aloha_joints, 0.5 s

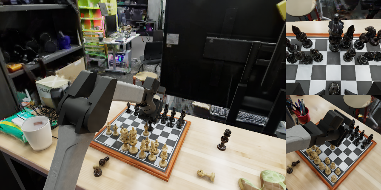R joints -6 123 93 -20 -3 -3, 530 -51 66, 66 -1 -75, -3 -100 -1, 39. Camera -73 -256 566, 81 33 -49, 39 -92 3
[-0.110, 2.140, 1.630, -0.346, -0.059, -0.059, 0.53]

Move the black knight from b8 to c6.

[-0.089, 2.197, 1.851, -0.469, -0.047, -0.042, 0.52]
